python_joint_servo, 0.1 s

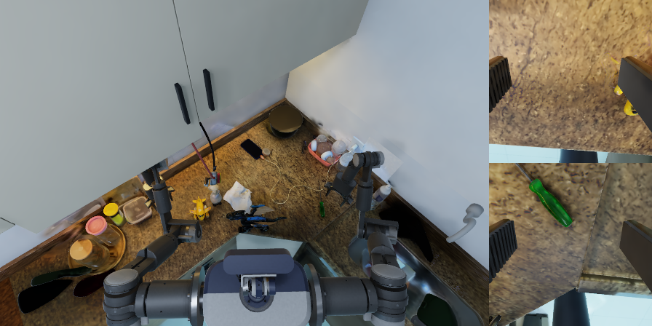R joints -53 69 93 -103 25 144 49, 452 -410 154, -6 1 -100, -70 -71 3, 74. L joints -129 -105 88 -103 22 146 -31, 443 415 157, -9 -1 -100, 64 -77 -5, 75. Camera -87 35 1383, 53 -1 -85, -2 -100 0
right.servo_j([-0.921, 1.200, 1.628, -1.802, 0.439, 2.520, 0.852])
right.gripper.move(0.074)
left.servo_j([-2.255, -1.839, 1.538, -1.802, 0.385, 2.551, -0.536])
left.gripper.move(0.075)

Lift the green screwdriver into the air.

right.servo_j([-0.916, 1.199, 1.620, -1.783, 0.440, 2.511, 0.836])
right.gripper.move(0.050)
